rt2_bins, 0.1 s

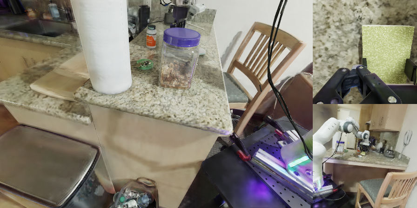R 720 100 29, -1 0 -100, -51 86 1, 58. Camera 28 613 311, 64 -39 -66, -47 -88 6

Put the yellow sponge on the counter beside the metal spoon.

0 128 128 128 128 128 128 203
